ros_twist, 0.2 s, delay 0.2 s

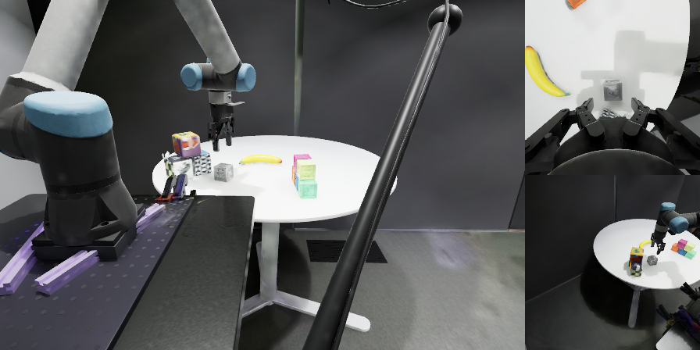R 591 -161 128, 0 0 -100, -90 43 0, 76. Camera -507 -319 436, 93 1 -36, 1 -100 0

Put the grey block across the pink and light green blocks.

twist: {linear: {x: 0.002, y: -0.002, z: -0.217}, angular: {x: 0.00, y: 0.00, z: 0.03}}
gripper: {position: 0.076}
